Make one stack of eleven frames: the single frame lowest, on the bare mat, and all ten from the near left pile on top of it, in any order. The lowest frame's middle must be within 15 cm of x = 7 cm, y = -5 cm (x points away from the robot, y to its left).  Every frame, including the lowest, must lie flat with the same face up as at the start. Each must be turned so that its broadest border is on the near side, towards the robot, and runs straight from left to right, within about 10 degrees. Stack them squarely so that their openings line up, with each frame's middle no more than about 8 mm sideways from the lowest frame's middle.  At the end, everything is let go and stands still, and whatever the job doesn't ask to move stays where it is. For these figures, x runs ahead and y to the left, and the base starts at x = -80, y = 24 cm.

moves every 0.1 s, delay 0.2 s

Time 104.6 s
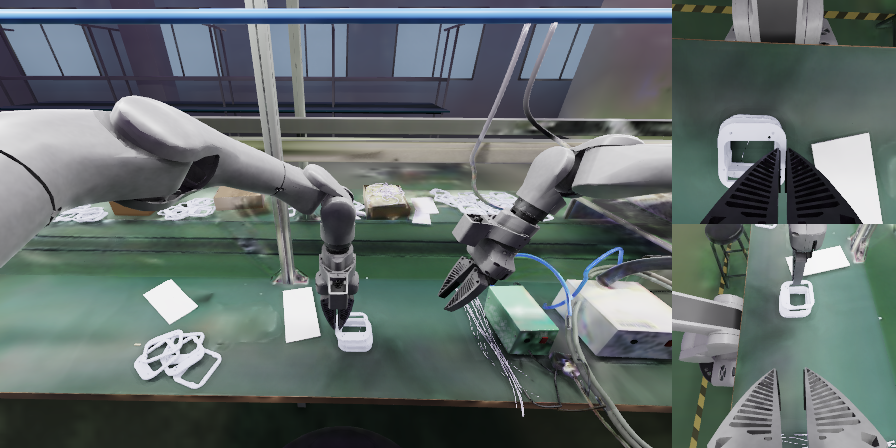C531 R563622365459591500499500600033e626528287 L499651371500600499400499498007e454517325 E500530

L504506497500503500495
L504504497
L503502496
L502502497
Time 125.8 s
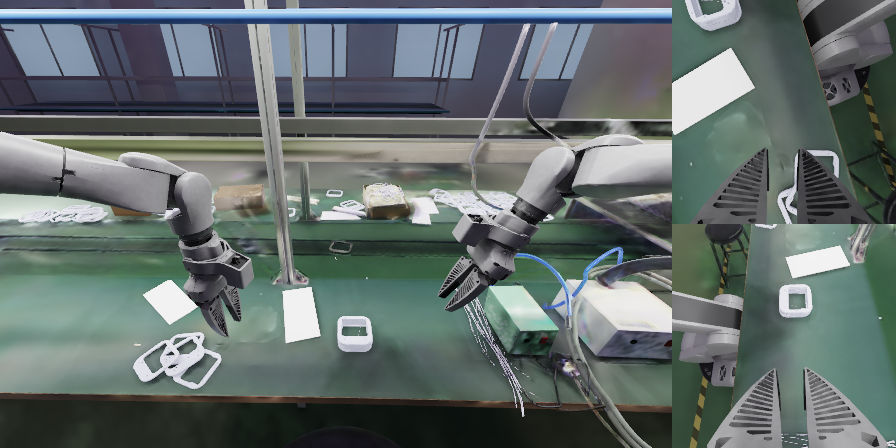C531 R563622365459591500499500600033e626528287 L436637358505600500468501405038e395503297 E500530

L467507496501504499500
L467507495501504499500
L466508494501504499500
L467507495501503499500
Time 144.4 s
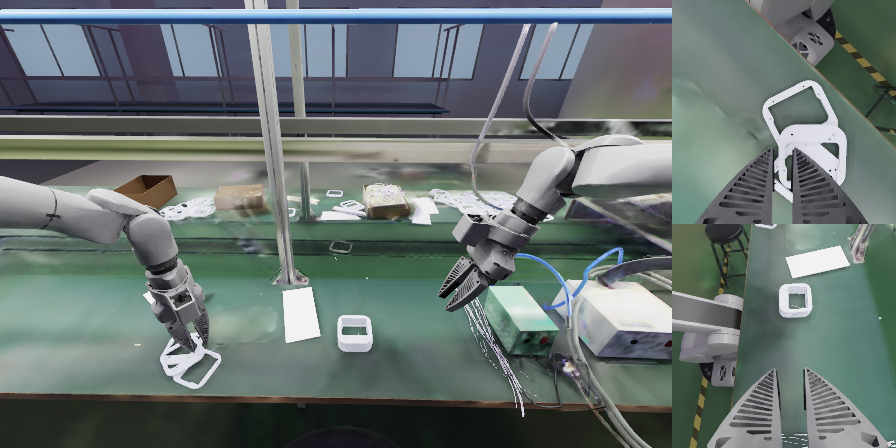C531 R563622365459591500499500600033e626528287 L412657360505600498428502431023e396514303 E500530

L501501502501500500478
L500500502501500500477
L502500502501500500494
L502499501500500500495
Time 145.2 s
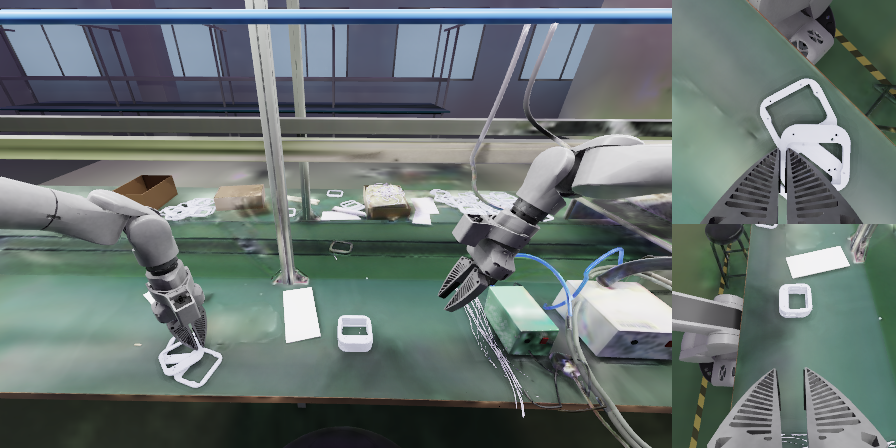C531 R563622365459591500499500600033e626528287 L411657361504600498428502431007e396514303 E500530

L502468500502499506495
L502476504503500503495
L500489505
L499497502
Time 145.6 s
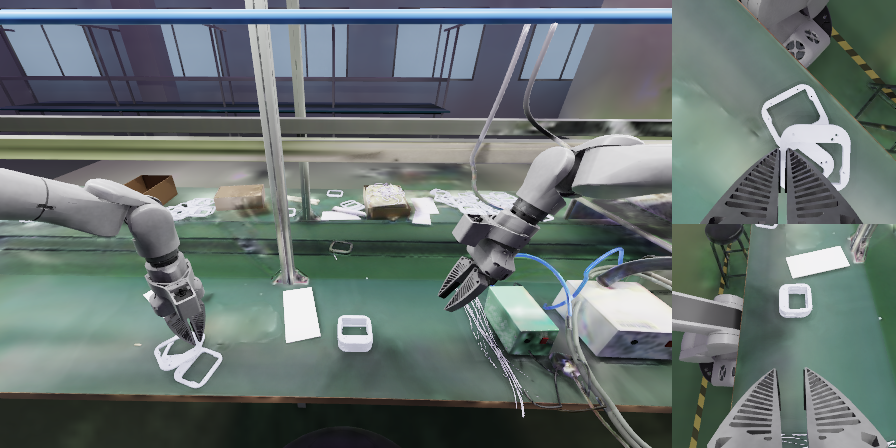C531 R563622365459591500499500600033e626528287 L412650360500600499428500431007e395510300 E500530

L501498501
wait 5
L514492501500502500495
L528484502500505500495
L536485504500506500495
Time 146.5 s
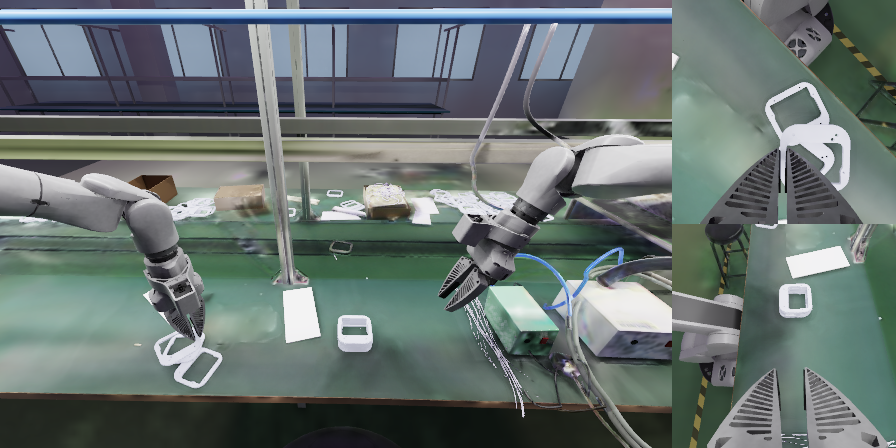C531 R563622365459591500499500600033e626528287 L413648361500600500427500431007e394508299 E500530

L537490504500506500495
L534494503500505500495
L534498501499505499495
L536502500499505499495
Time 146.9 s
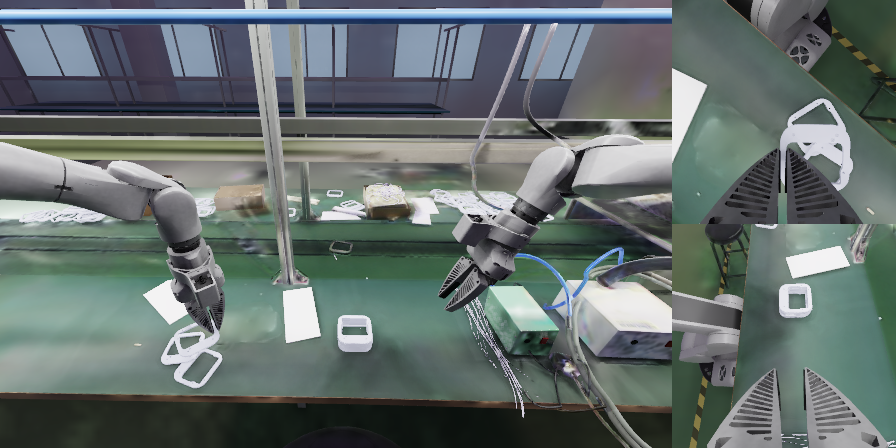C531 R563622365459591500499500600033e626528287 L426643362500600501422500438007e398505302 E500530

L535504500499505500495
L537504500499506500495
L538504500500506500495
L537504500500505499495
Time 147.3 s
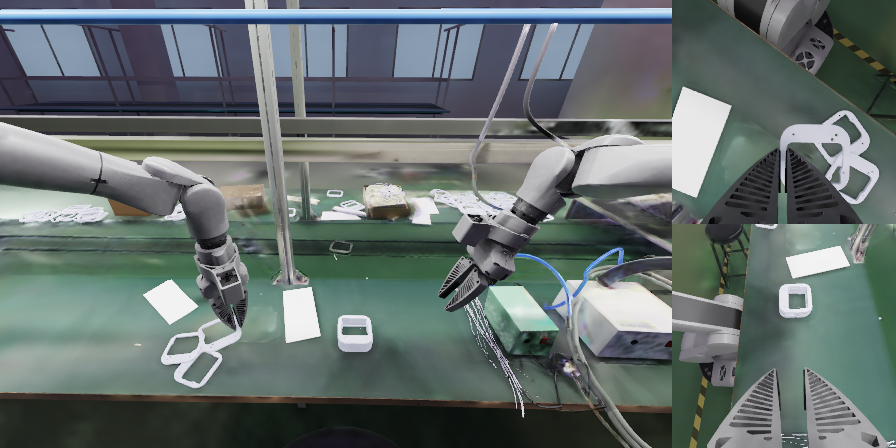C531 R563622365459591500499500600033e626528287 L439642364500600500417501444007e404504307 E500530

L537504500499505499495
L537504500499506499495
L535504501499505500495
L535504501499505500495
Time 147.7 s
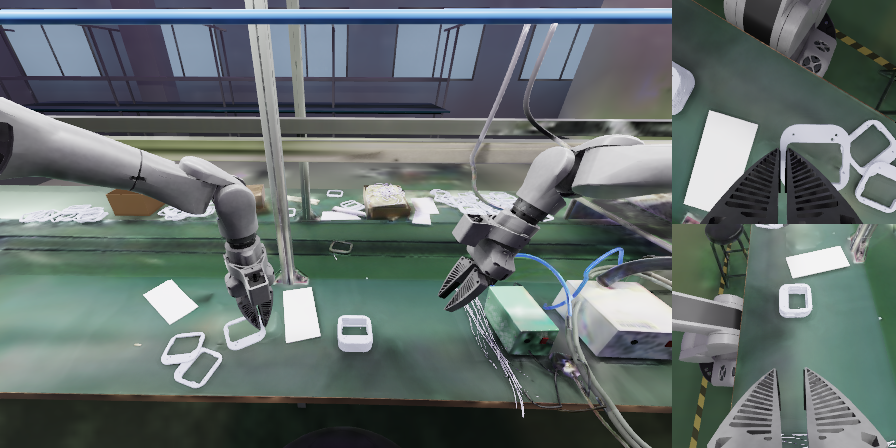C531 R563622365459591500499500600033e626528287 L454642365501600501413501452007e412504313 E500530

L536504501499506500495
L535504499499505500495
L535504498499505500495
L536504500500506499495
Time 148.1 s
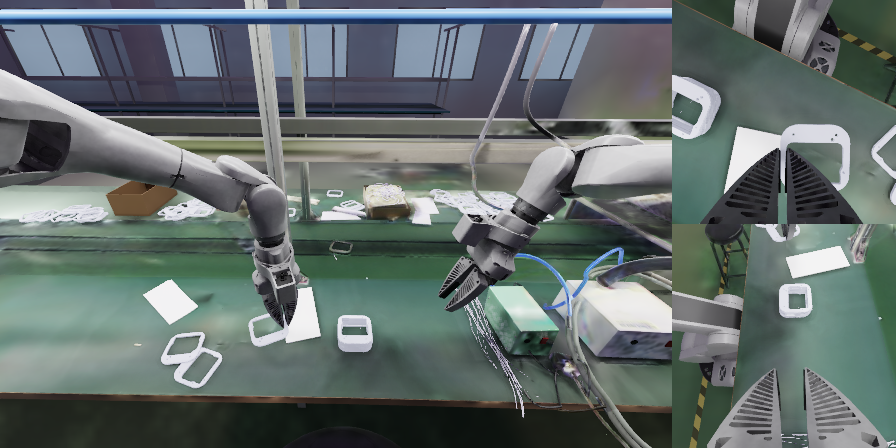C531 R563622365459591500499500600033e626528287 L469643366502600500409502459007e421505318 E500530

L535504500500505499495
L536504499499505500495
L538504500499506500495
L536505499499506500495
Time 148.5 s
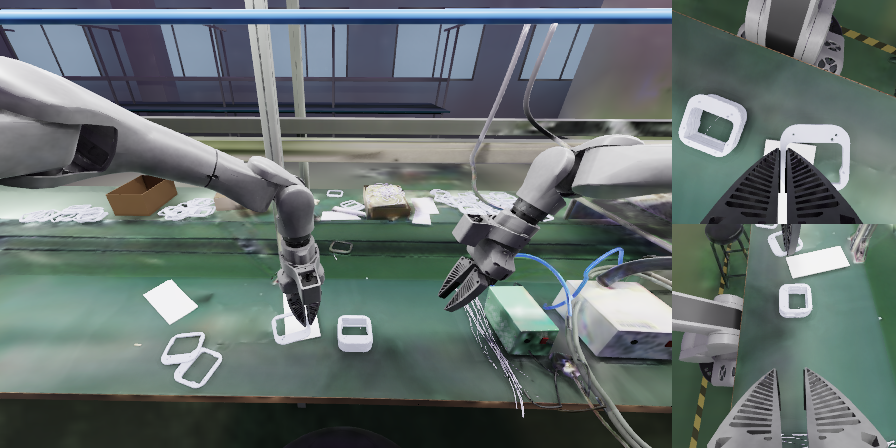C531 R563622365459591500499500600033e626528287 L482643367502600501406502466007e430507321 E500530

L536505498499506499495
L537504498499506499495
L536504498499505500495
L537505498499505500495
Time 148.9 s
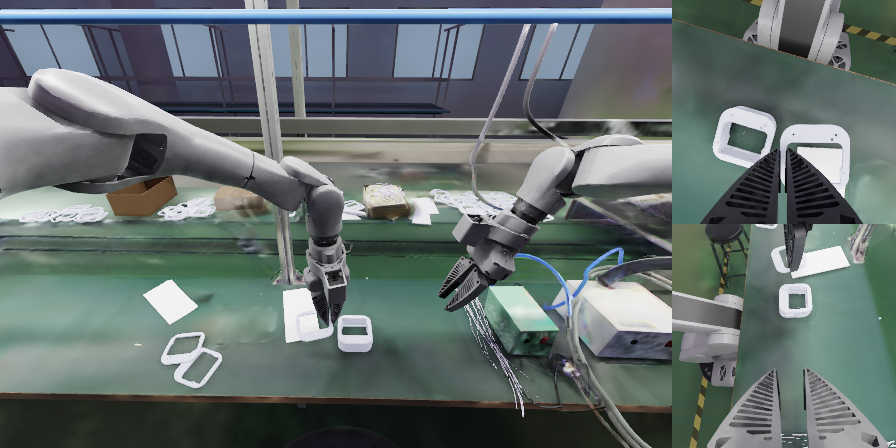C531 R563622365459591500499500600033e626528287 L497644369503600501403503474007e441510324 E500530

L536505498499506499495
L532504497499505499495
L522504497499503500495
L518506497499508500495
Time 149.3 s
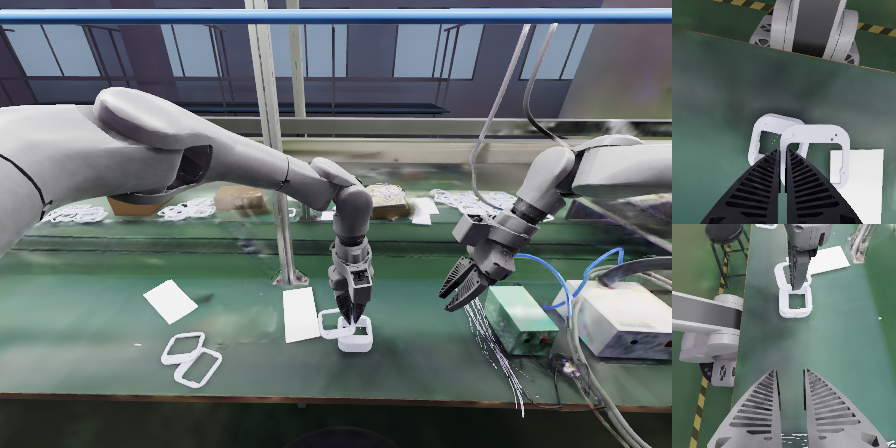C531 R563622365459591500499500600033e626528287 L510644370503600500402503482007e452514325 E500530

L516507497499511499495
L514507498499510499495
L511508498499506499495e517506497
L508509498500504499495e514505497
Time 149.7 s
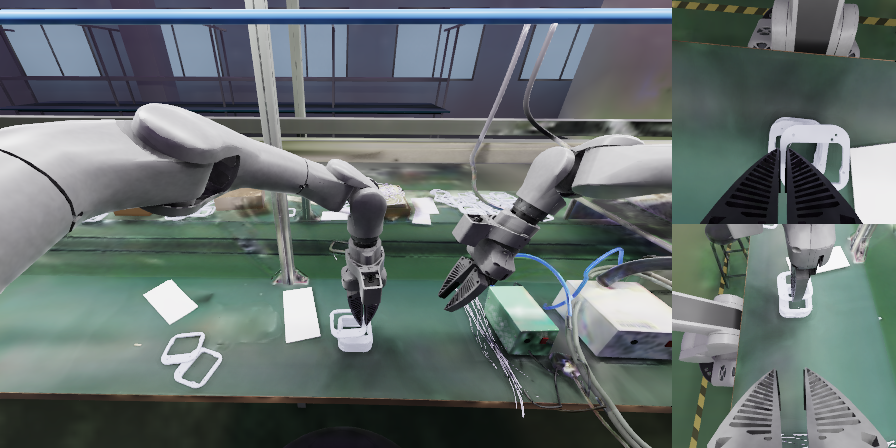C531 R563622365459591500499500600033e626528287 L517646370504600499400504493007e460517325 E500530

L508505499
L506503501500502500495
L505505500
L504507498500502500495
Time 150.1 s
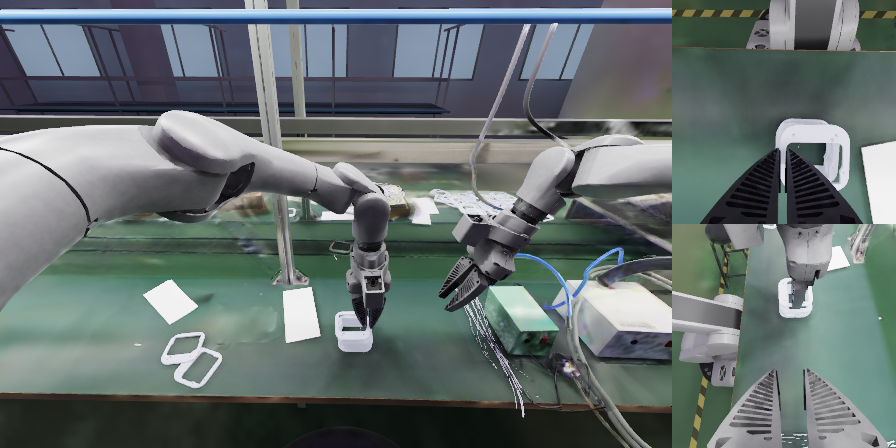C531 R563622365459591500499500600033e626528287 L520648370504600499400504498007e464519324 E500530

L504506498
L504505499499501499495
L502504499
L502503499
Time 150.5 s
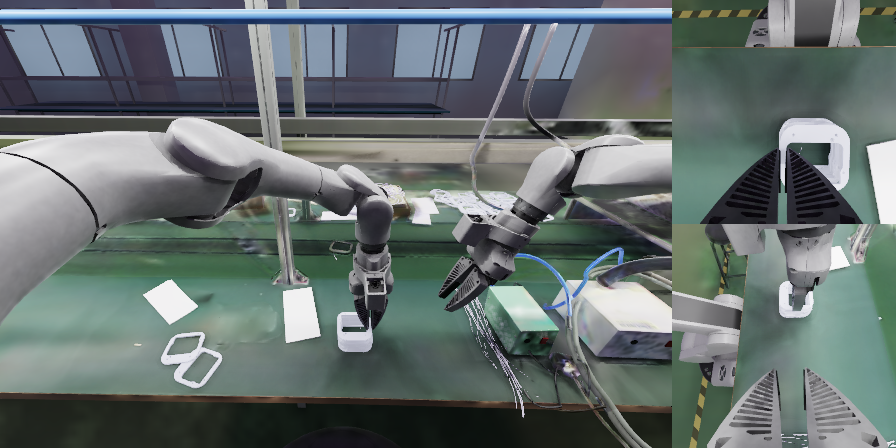C531 R563622365459591500499500600033e626528287 L521650370504600499400504501007e467521324 E500530

L502502499
L502502499
L502502499
L502501499
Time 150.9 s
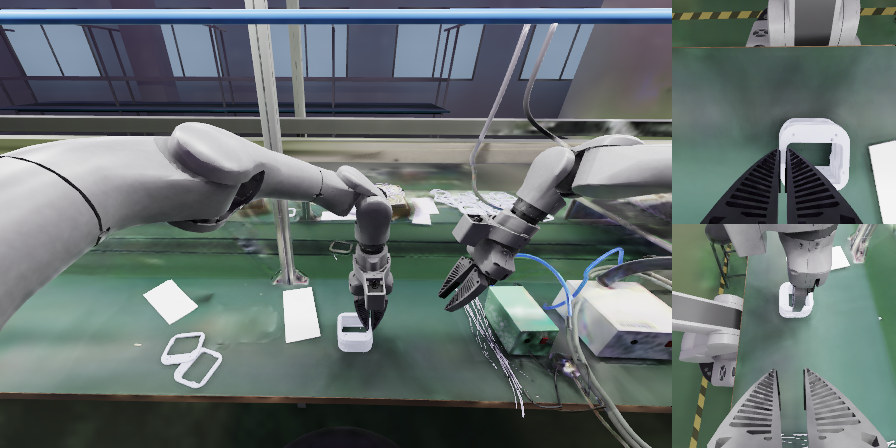C531 R563622365459591500499500600033e626528287 L521650370505600499400505501007e467522324 E500530

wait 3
L500501500500500500514
L500500500500500500513
L500500500500500500510
hold
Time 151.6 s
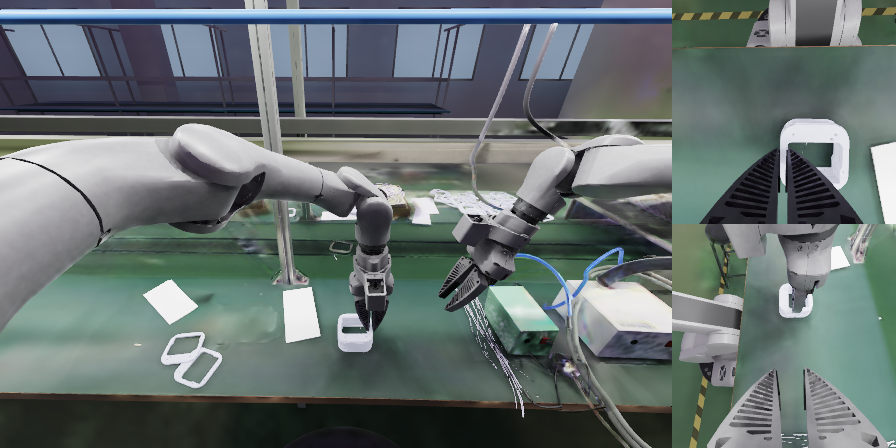C531 R563622365459591500499500600033e626528287 L521651370505600499400505501013e467522323 E500530

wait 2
L498490500500500500506
L496480499500500500506
L484472501
L474470502
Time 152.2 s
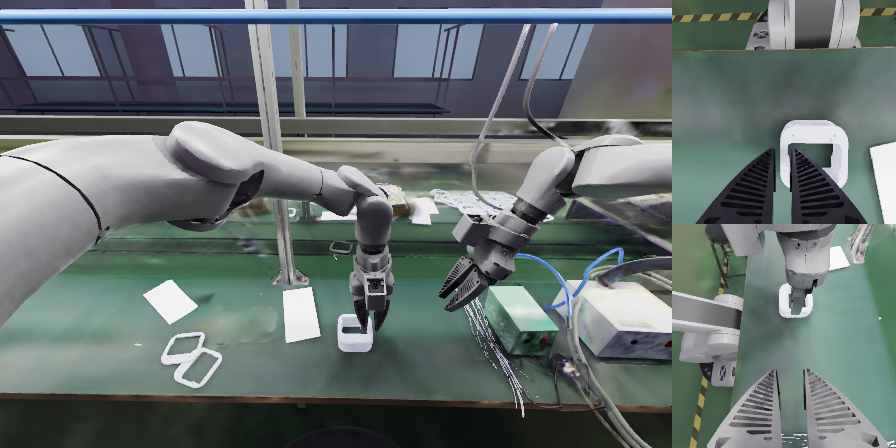C531 R563622365459591500499500600033e626528287 L521649369505600498400505502021e466520324 E500530

L463469502
L457469501
L455467501
L456467501501497500500
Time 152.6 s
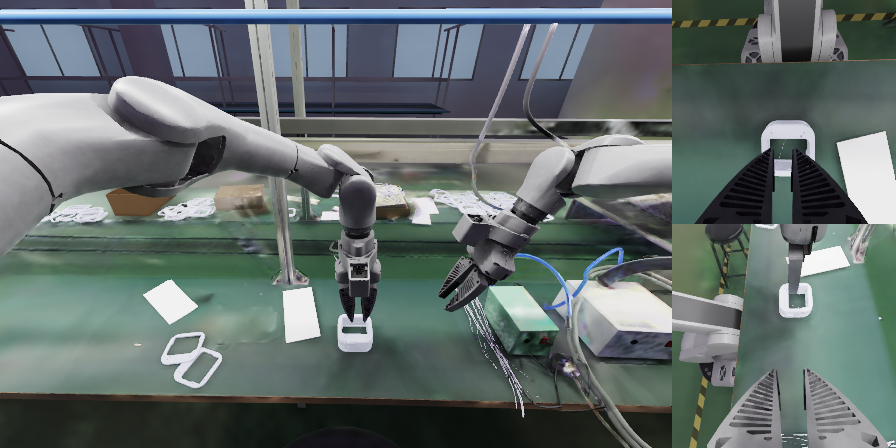C531 R563622365459591500499500600033e626528287 L510638368504600498400504503023e455510324 E500530

L460473500
L463480500
L470485500
L469494500
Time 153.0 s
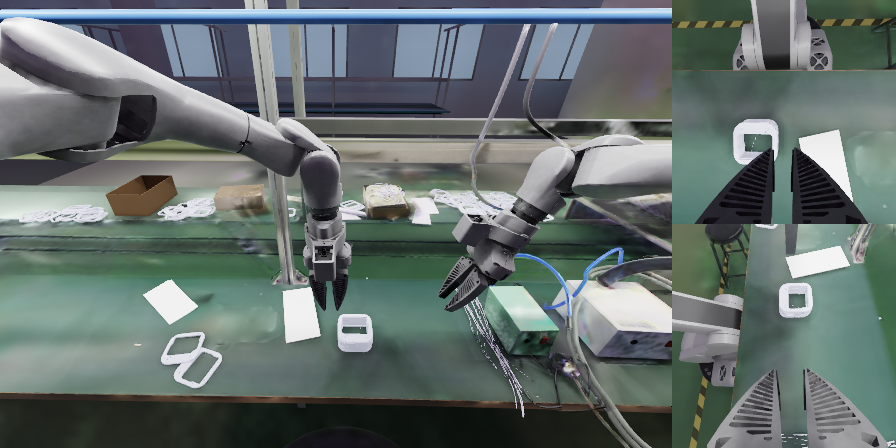C531 R563622365459591500499500600033e626528287 L494628367504600499400504500023e440500321 E500530

L466502500
L468504499500498500500
L468505498
L466507498
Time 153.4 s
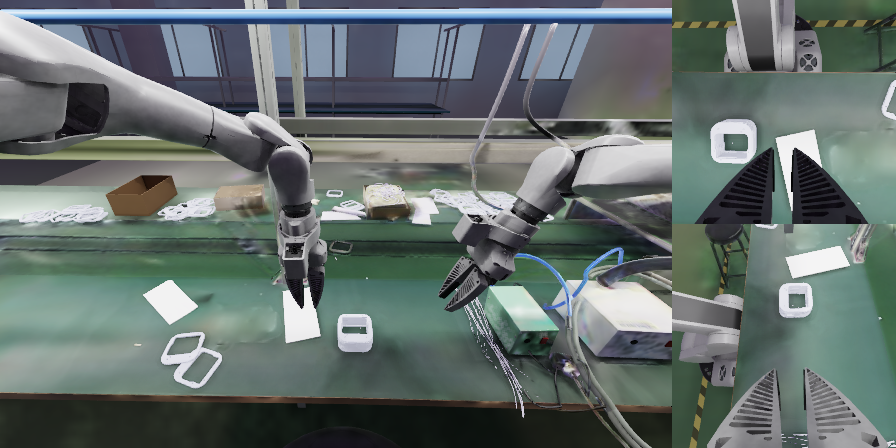C531 R563622365459591500499500600033e626528287 L481627366504600499400504500023e430498318 E500530

L467507498
L467507498
L466508498500499499500
L467508497
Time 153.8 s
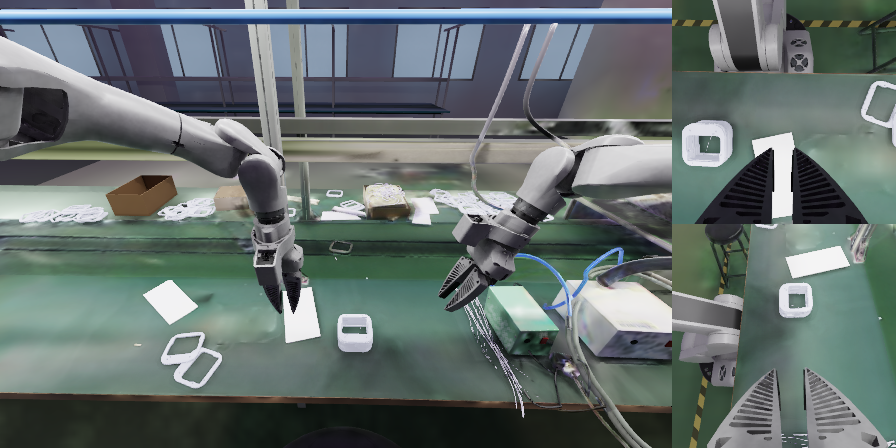C531 R563622365459591500499500600033e626528287 L468630365504600499400504499023e422499316 E500530

L467508497500498500500
L466508497
L468508498e478511491
L467508498e478512491
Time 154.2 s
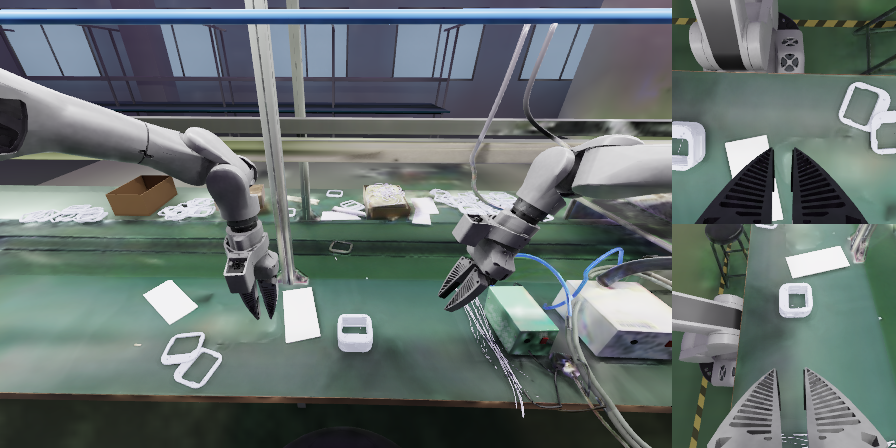C531 R563622365459591500499500600033e626528287 L454634364504600499400504498023e414501313 E500530

L463512495499498500500
L466511495
L466510496
L465511496499498500500
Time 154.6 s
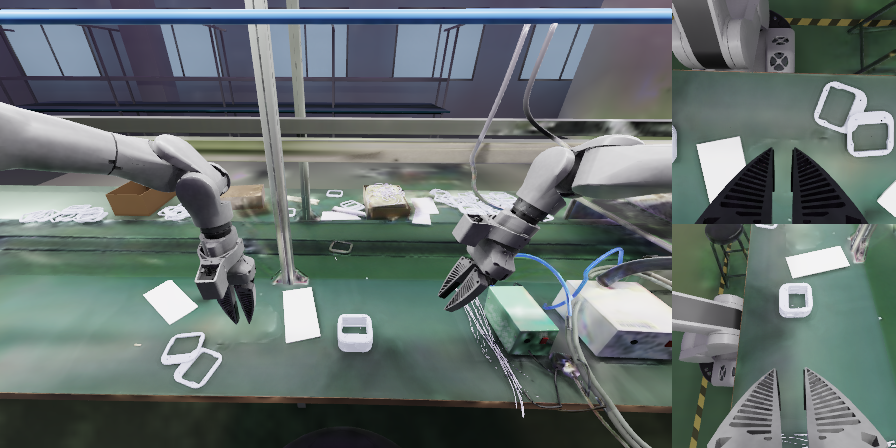C531 R563622365459591500499500600033e626528287 L441637364504600499400504497023e406504309 E500530

L466510496
L466510496
L465511496
L467511496500498499500
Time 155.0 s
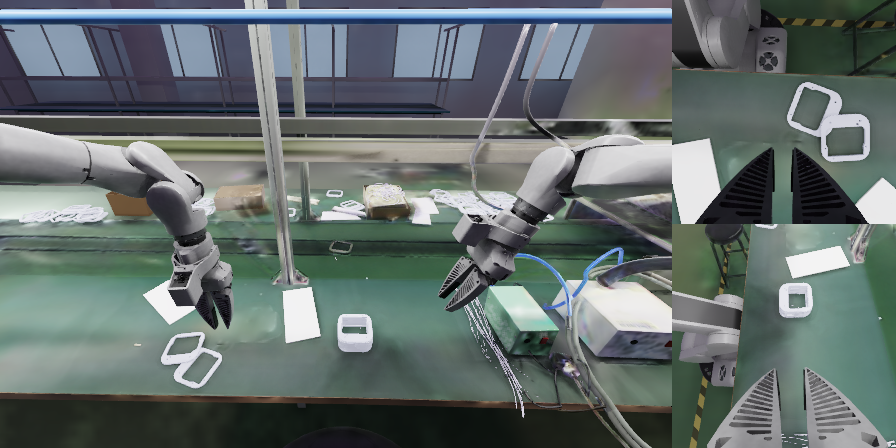C531 R563622365459591500499500600033e626528287 L427641363504600499400504496023e401507306 E500530

L467511496
L465510496
L466510495
L467511495499498500500
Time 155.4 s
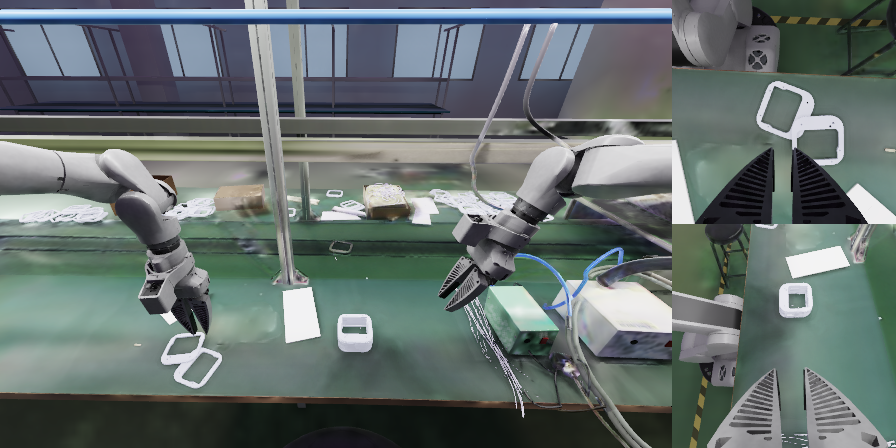C531 R563622365459591500499500600033e626528287 L414645362505600499400505495023e398510303 E500530

L470511495
L474509496
L479508496
L484509497499498500500
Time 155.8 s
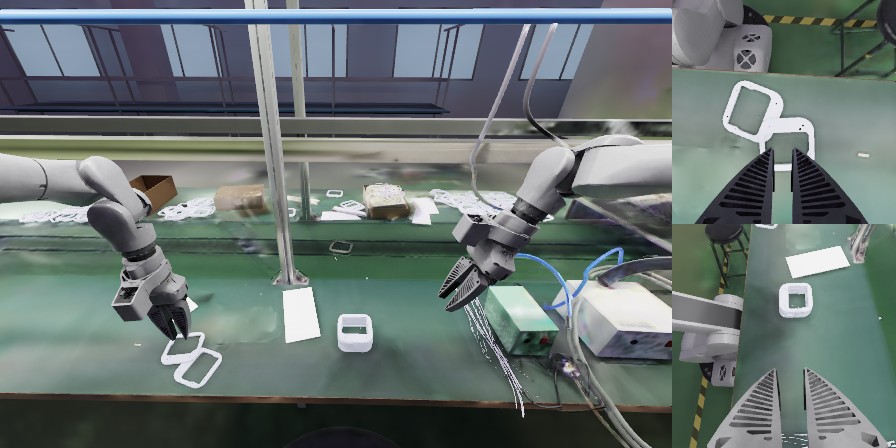C531 R563622365459591500499500600033e626528287 L401649361504600499400504494023e396513302 E500530

L488509498
L491508499
L494506499500499500500
L495505499
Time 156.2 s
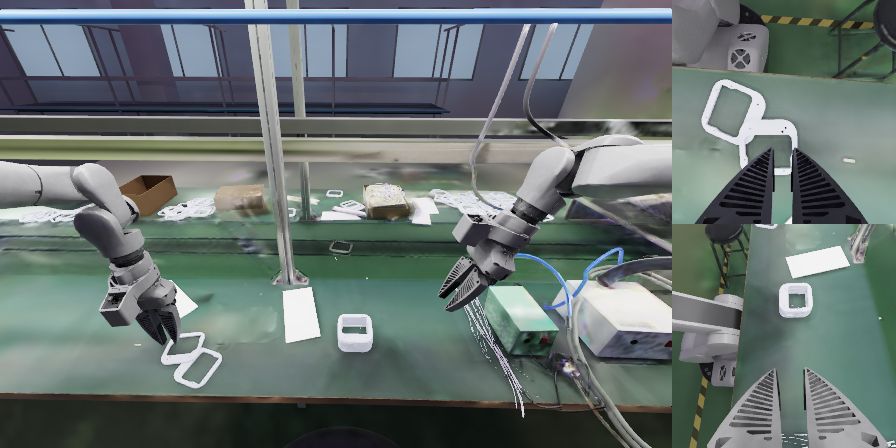C531 R563622365459591500499500600033e626528287 L395652360505600498400504492023e396515303 E500530

L495505500
L495505501e504497504
L495504501e505497504
L498499508502499500500
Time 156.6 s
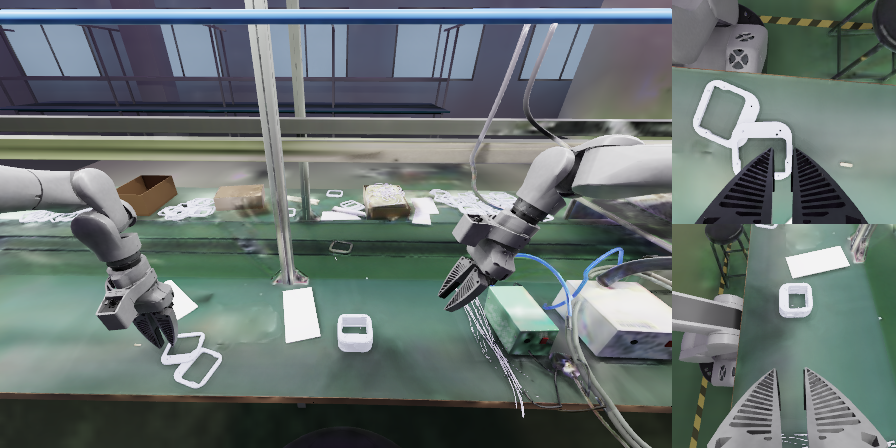C531 R563622365459591500499500600033e626528287 L393655358504600497400504492023e396516303 E500530

L497500505
L498500502
L499500502
L499500502
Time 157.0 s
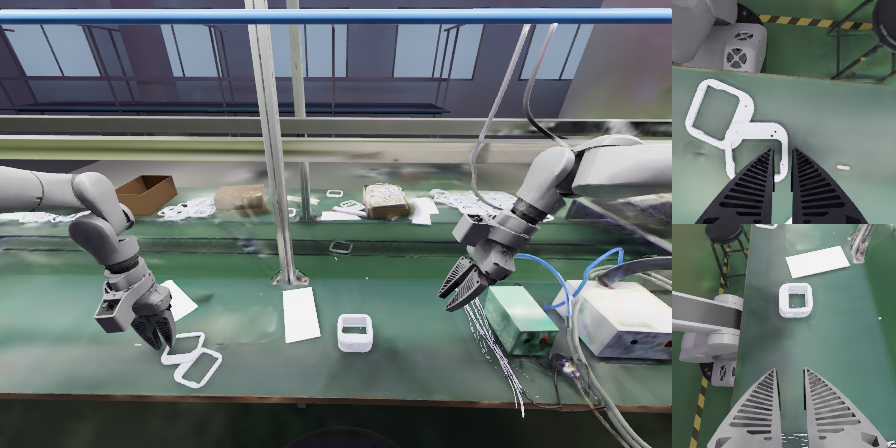C531 R563622365459591500499500600033e626528287 L392655359504600498400504491023e397516304 E500530

L499500502
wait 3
L500503500
L499506500
L499507499
L499506498
L500506499
L500506499
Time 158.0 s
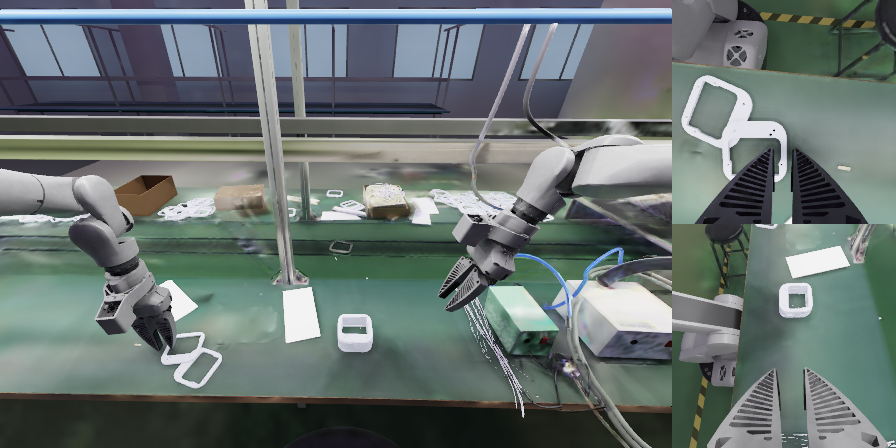C531 R563622365459591500499500600033e626528287 L392657360505600499401505491023e397517305 E500530

L500505499
L499503499
L499502499
L500502500
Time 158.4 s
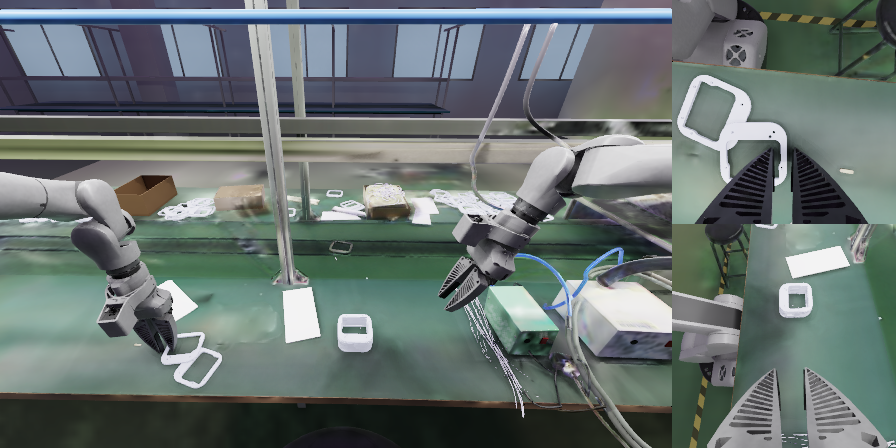C531 R563622365459591500499500600033e626528287 L392658359505600499401505491023e398518305 E500530

L500502500500499500478e504497503
L500501499500499500478e504497503
L500500500500500500494 B500500500
L500500500500500500494
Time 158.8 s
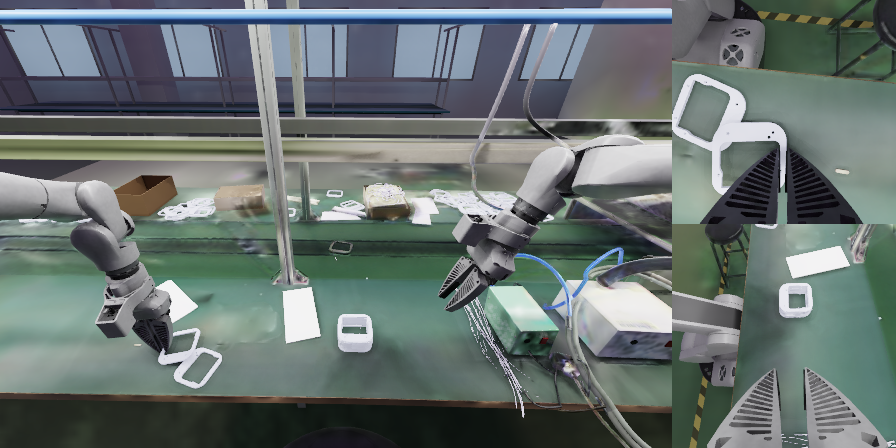C531 R563622365459591500499500600033e626528287 L390659359503600499401503490007e398518305 E500530

L500500499500500500494
hold
hold
hold
hold
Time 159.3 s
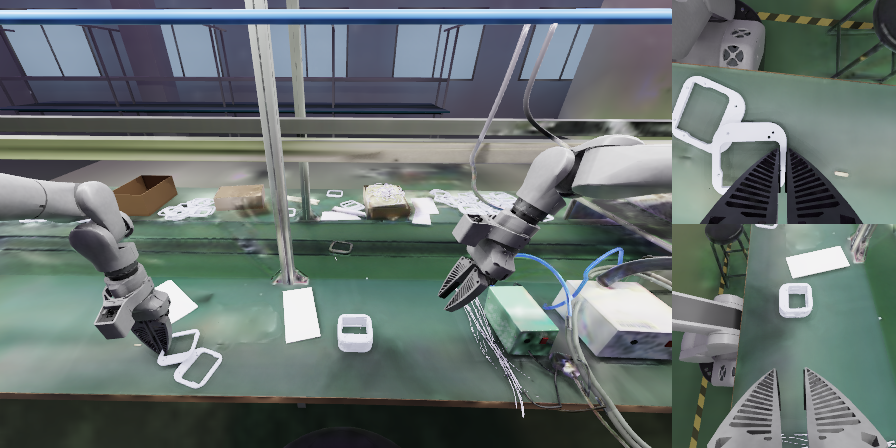C531 R563622365459591500499500600033e626528287 L390659359504600498401503490007e398517305 E500530

L500501500
L500502500
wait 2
L500498500
L500494500
L500480500501500502494
L500469499502500504494
L502477501
L503490501
L502498499
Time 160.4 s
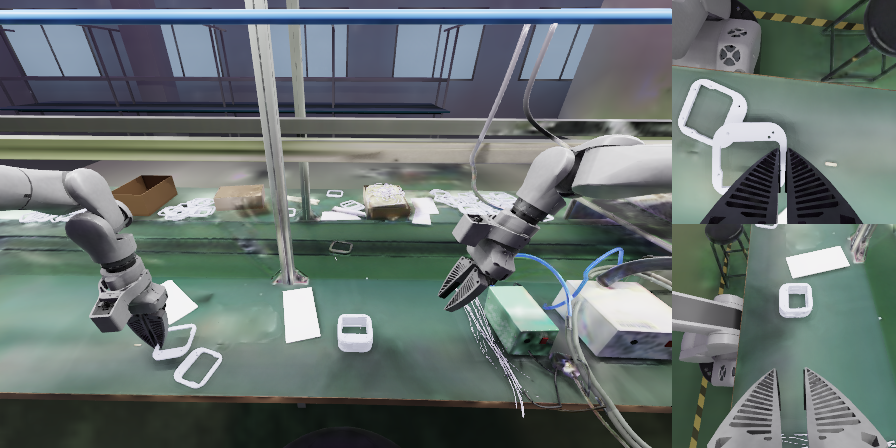C531 R563622365459591500499500600033e626528287 L389652359500600500400500490007e395514302 E500530

L502500498
L502500498
L501500498
hold
hold
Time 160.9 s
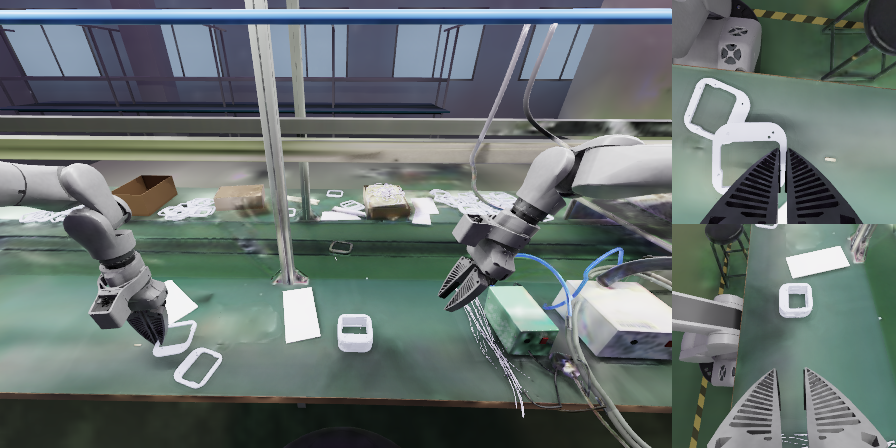C531 R563622365459591500499500600033e626528287 L390651359500600501400500490007e394512301 E500530

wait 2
L514491501
L527482503499501501494
L533481505
L534484506
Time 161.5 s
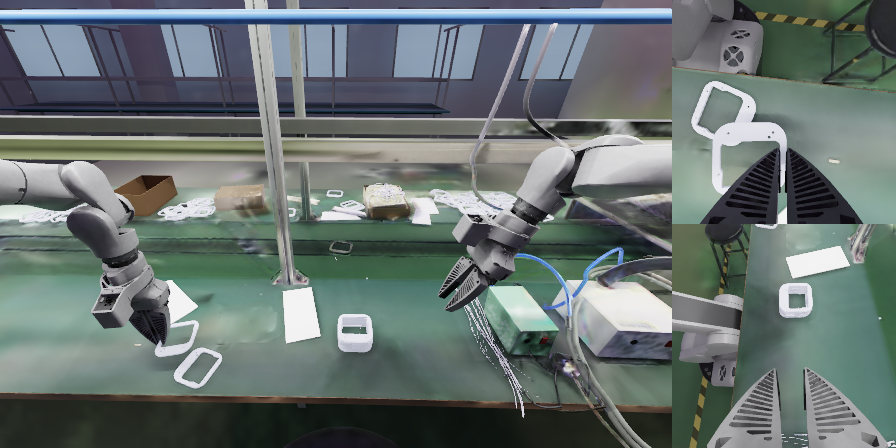C531 R563622365459591500499500600033e626528287 L393649358500600500401500490007e395511300 E500530

L531487507500501501494
L532493508500501502494
L534498507
L533499506500502501494
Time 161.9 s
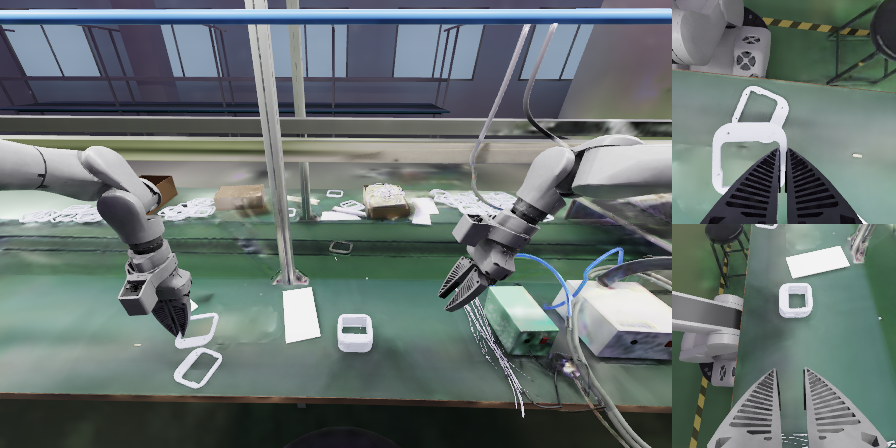C531 R563622365459591500499500600033e626528287 L407643360499600498400499491007e397507302 E500530

L533500506
L536501506500501502494
L535502504
L534502504499502502494
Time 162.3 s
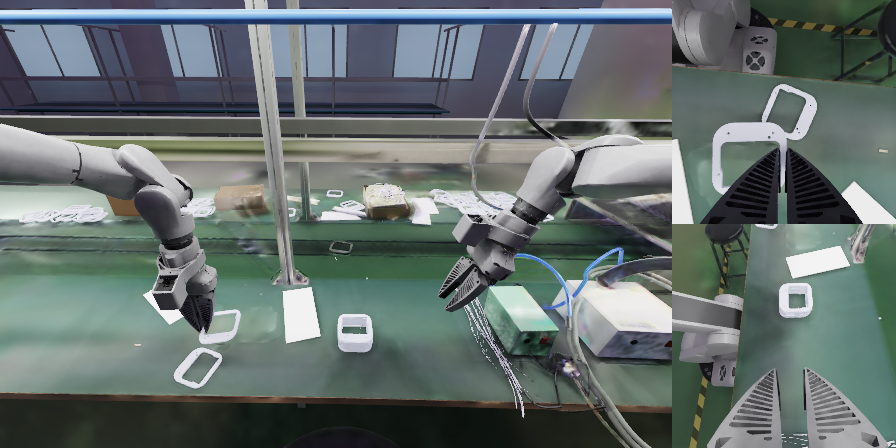C531 R563622365459591500499500600033e626528287 L420642362497600498400497492007e403506307 E500530

L535503504
L534503505e517505513
L534503504500501501494
L535504501499501502494
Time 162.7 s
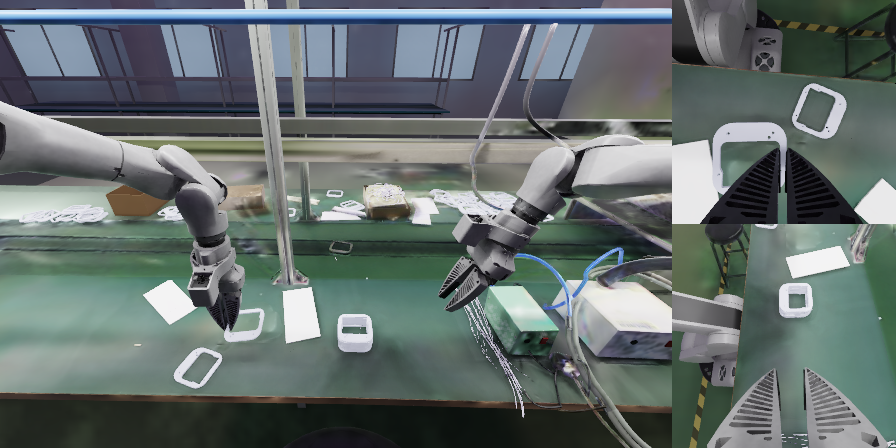C531 R563622365459591500499500600033e626528287 L434642364496600497400495494007e410505312 E500530

L535503502
L535503504499501501494
L535503504499501501494
L534503504
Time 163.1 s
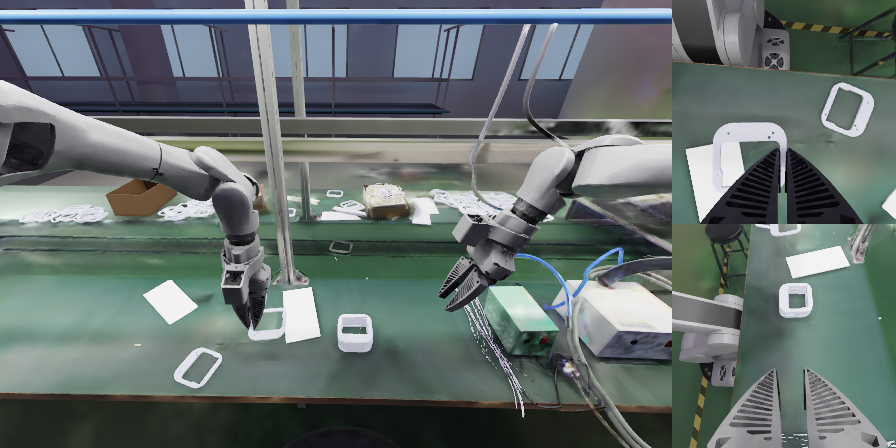C531 R563622365459591500499500600033e626528287 L448642365494600496400494495007e418506317 E500530

L534503504499501502494
L535503504
L535504503
L535504503499501501494
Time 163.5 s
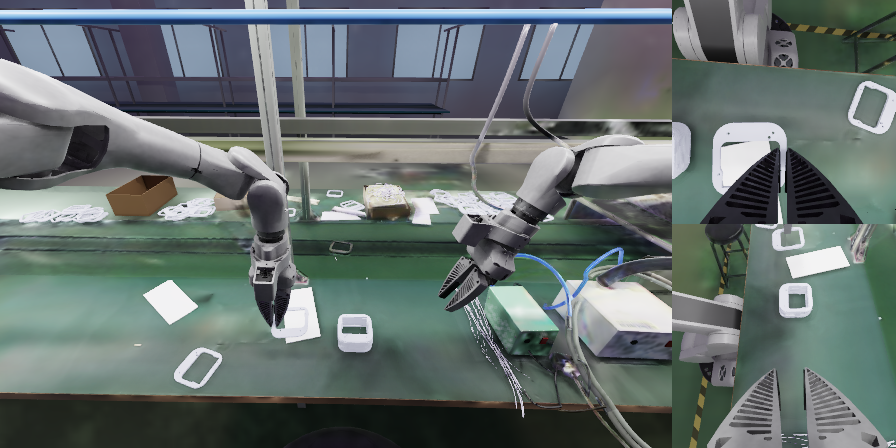C531 R563622365459591500499500600033e626528287 L462642366493600495400493496007e429507321 E500530

L536503504
L535504502499502502494
L535504501
L537504501
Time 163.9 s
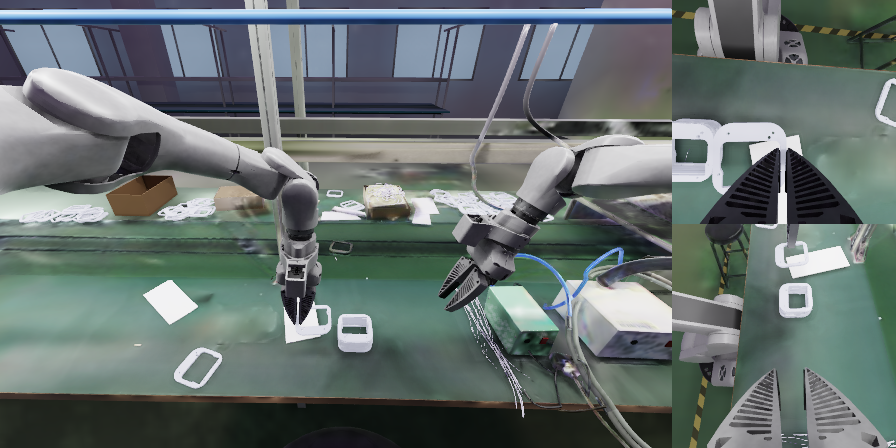C531 R563622365459591500499500600033e626528287 L476643368491599494400491497007e441510324 E500530

L535503502499501501494e541510500
L531505501498501502494e545514498
L529505502499503502494
L523507500499502502494
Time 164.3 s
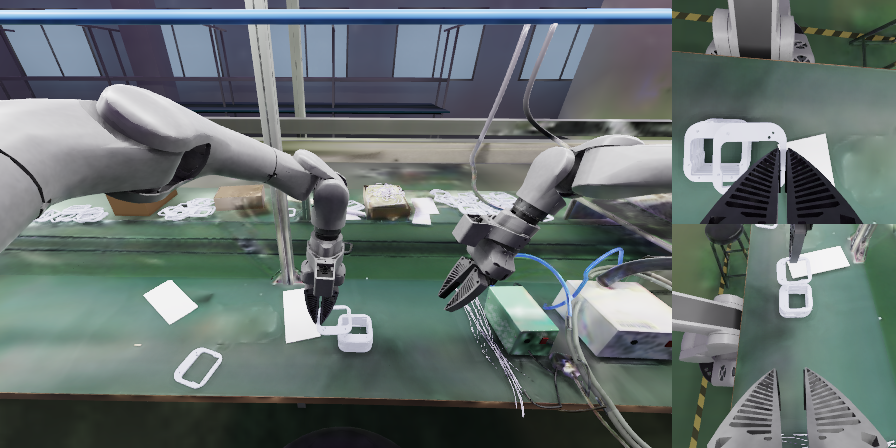C531 R563622365459591500499500600033e626528287 L489643370490599493401489497007e454515325 E500530

L519506499498501501494
L511505498
L508507497e520508495
L507508498499501500494e521509494
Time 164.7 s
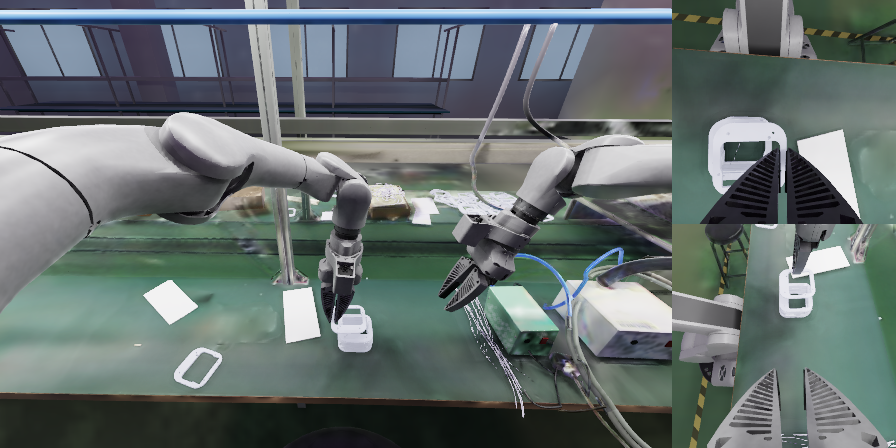C531 R563622365459591500499500600033e626528287 L497644371487599492401487500007e466521324 E500530

L511503503
L508506500
L505507498
L505506498499501501494
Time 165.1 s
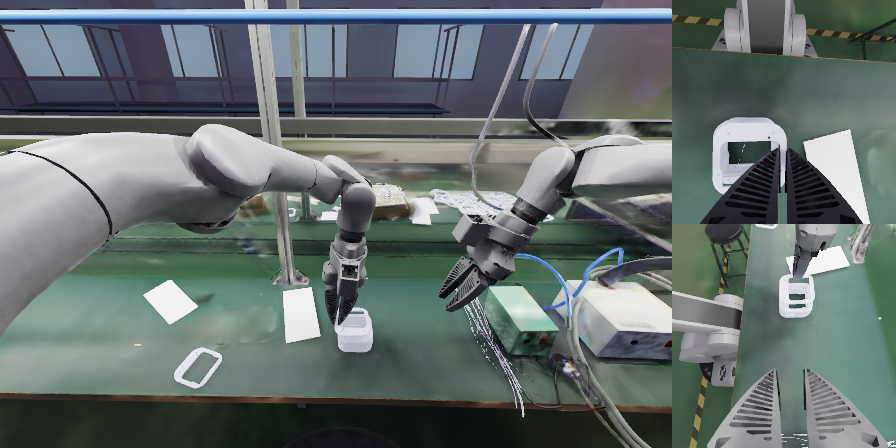C531 R563622365459591500499500600033e626528287 L499647371487599491401487501007e473524322 E500530

L505506498e516516493
L507508496
L504505497
L502503498
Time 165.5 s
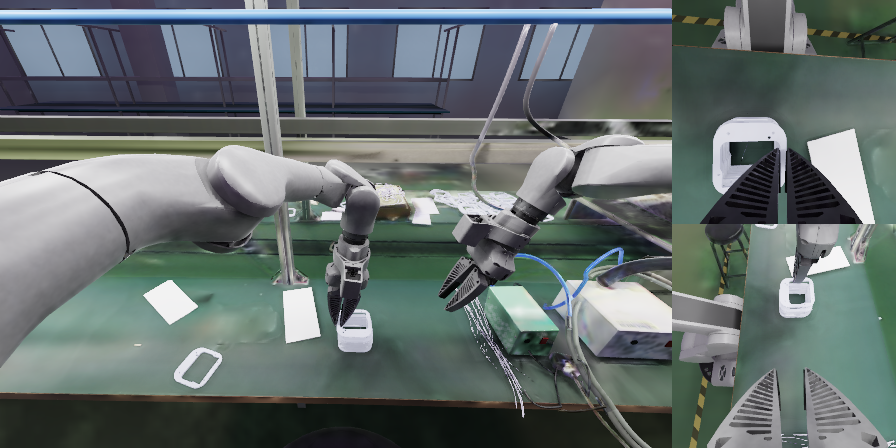C531 R563622365459591500499500600033e626528287 L500648371486599491401486501007e477529320 E500530

L502502498
L502502498
L502501498
L502501498
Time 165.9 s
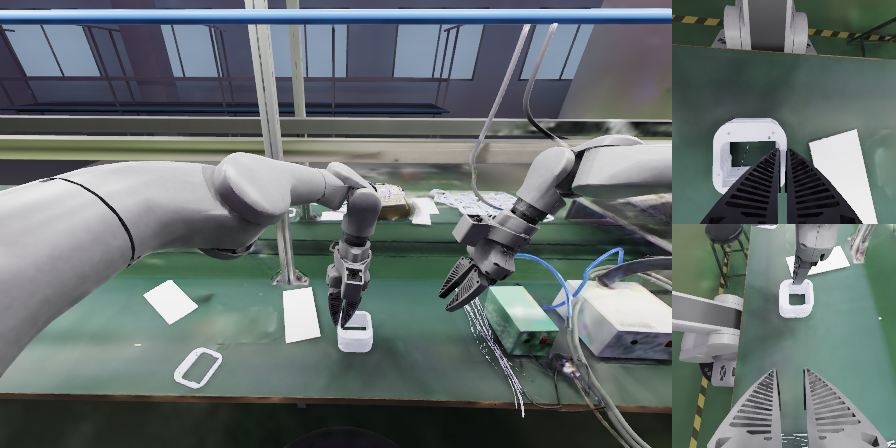C531 R563622365459591500499500600033e626528287 L501649371486599491401486502007e478531320 E500530

L501501499
hold
hold
hold
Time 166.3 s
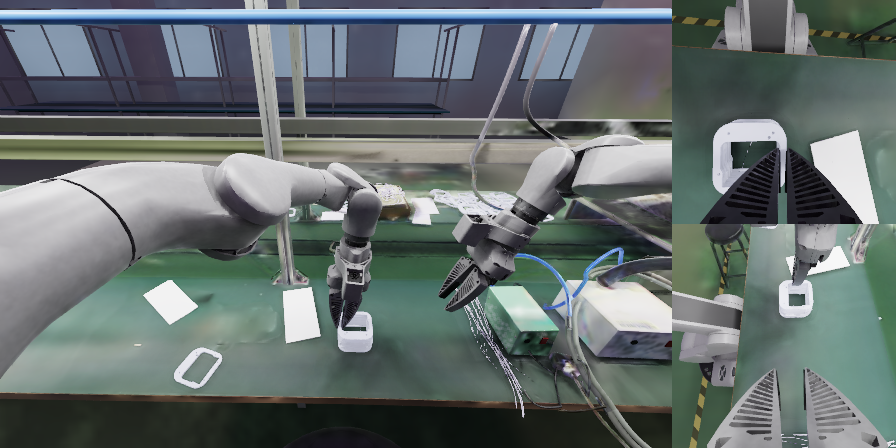C531 R563622365459591500499500600033e626528287 L501649371486599490401486502007e478531320 E500530

hold
L500500500500500500514
L500500500500500500512
L500500500500500500510
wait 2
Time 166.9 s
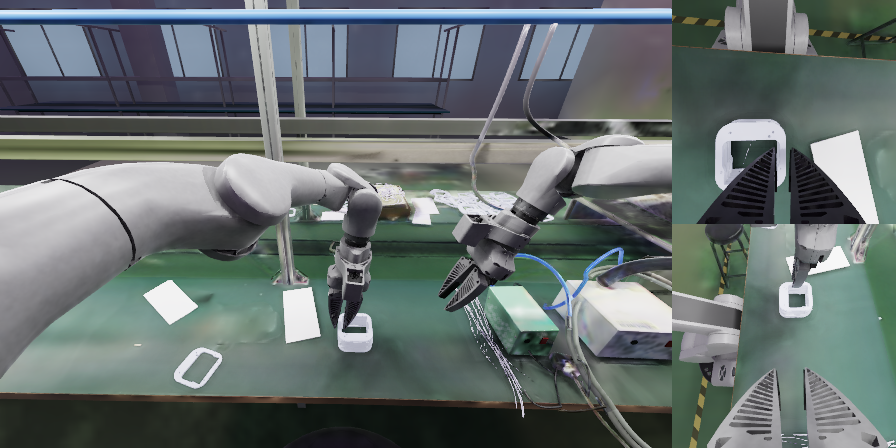C531 R563622365459591500499500600033e626528287 L501649371486599490401486502017e478531320 E500530

hold
L499491499500500500508
L497482499500500500508
L485473501
L476470498501501499500
